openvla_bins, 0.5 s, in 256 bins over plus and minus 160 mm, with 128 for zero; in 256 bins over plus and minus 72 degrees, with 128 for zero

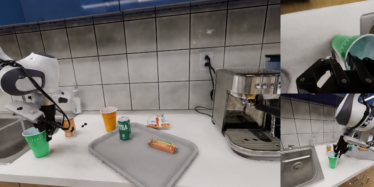R -397 182 625, -21 92 34, -92 -30 24, 28. Camera 395, -7 -96 -26

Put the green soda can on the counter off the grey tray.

141 87 115 128 127 128 241
